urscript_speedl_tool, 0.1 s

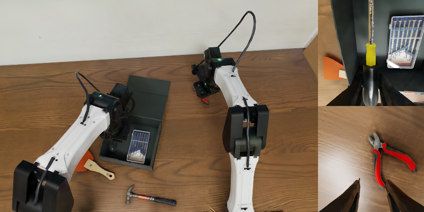R 184 809 479, -9 98 17, 90 1 43, 36. L -157 745 259, -7 100 0, 98 7 -20, 19. Camera 870, 0 89 46, 100 0 0

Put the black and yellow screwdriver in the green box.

speedl(in_tool([0.000, 0.000, 0.000, 0.00, 0.00, 0.00]), a=5) # right
rq_move(157) # right
speedl(in_tool([-0.022, 0.004, 0.131, 0.00, -0.02, 0.00]), a=5) # left
rq_move(242) # left
